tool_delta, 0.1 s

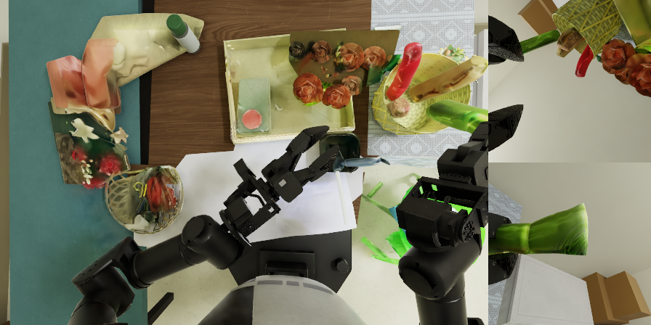R 392 587 71, 68 42 60, 41 47 -79, 12. L 92 615 61, 75 7 66, -42 -72 56, 60. Camera 934, -15 99 2, 99 15 0

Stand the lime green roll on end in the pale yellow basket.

R497504503498500499492 L500500500500500500502
